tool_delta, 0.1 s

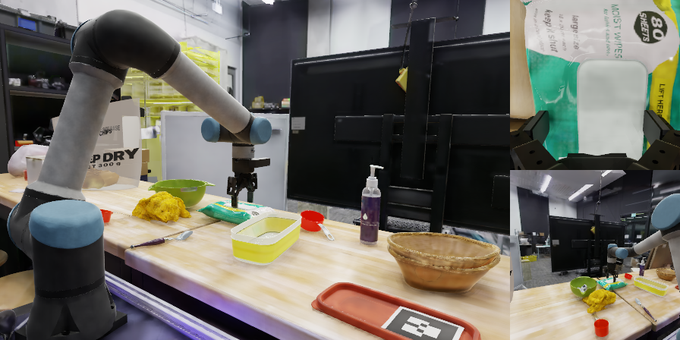R -38 260 1128, 0 100 0, -54 0 -84, 85. Camera 308, 0 13 99, 100 -2 0

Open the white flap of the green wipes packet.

R500491496500500500501
